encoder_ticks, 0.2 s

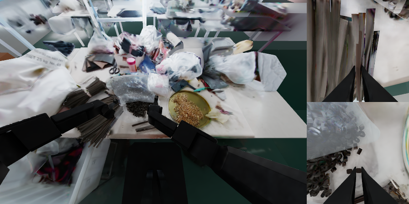R joints -18 -2 58 -72 -27 -62 55, 486 8 13, 35 -4 -94, -13 -99 -1, 12. L joints 24 -50 -62 84 53 4 -60, 441 331 25, 1 1 -100, -50 -87 -2, 15. Torso joints 20. Base. Camera 216 24 639, 49 -1 -87, 0 -100 1
1844,2029,2705,1229,1735,1344,2671,12,2322,1475,1337,3005,2653,2091,1362,15,20,0,0,2048

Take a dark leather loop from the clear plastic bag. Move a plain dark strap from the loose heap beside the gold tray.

1844,2030,2706,1234,1735,1343,2671,0,2318,1477,1338,3004,2654,2088,1364,0,20,0,0,2049
